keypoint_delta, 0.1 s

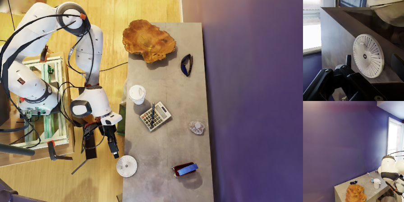R -167 1139 87, 26 53 -81, -16 85 50, 66. Camera 1192, 0 95 30, 100 0 0

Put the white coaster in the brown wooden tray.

R501503498500500499500501499
